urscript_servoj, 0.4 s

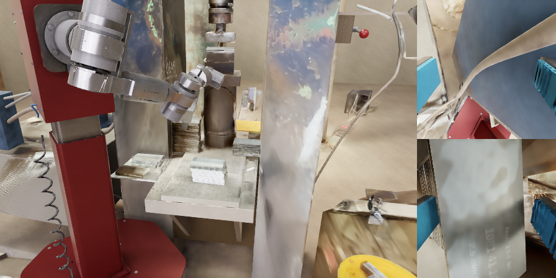R joints 161 -113 19 23 -98 50 -102, 459 127 144, 18 61 -77, 62 54 57, 74. L joints -46 19 121 122 29 137 -120, 255 454 475, 55 -4 -83, 47 -81 35, 74. Camera -160 -951 550, 52 77 -37, 83 -56 0
servoj([2.8025, -1.9782, 0.3349, 0.3957, -1.7074, 0.8757, -1.7830]) # right
rq_move(1) # right
servoj([-0.8092, 0.3377, 2.1050, 2.1358, 0.5012, 2.3952, -2.0975]) # left
rq_move(0) # left

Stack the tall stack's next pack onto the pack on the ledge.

servoj([2.7992, -2.0047, 0.3435, 0.3341, -1.6874, 0.8614, -1.8300]) # right
rq_move(0) # right
